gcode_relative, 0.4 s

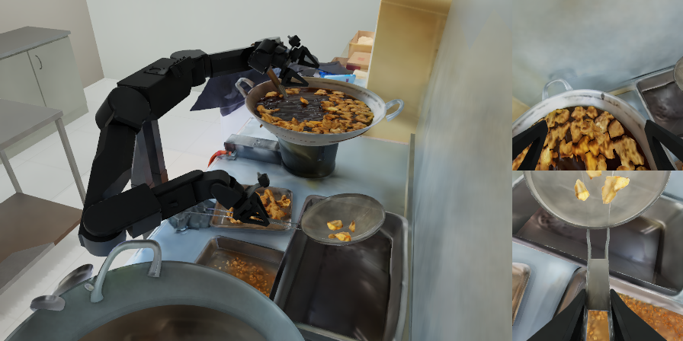R 452 -242 209, 74 14 -66, 31 -94 15, 25. L 458 202 481, 94 0 -35, -12 -94 -31, 99. Camera 698 -1001 924, -28 78 -56, 94 34 0

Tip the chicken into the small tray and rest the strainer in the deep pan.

T1 G91 G1 X-18.5 Y-19.2 Z10.1 A-8.5 B-2.7 C13.0 S0.0
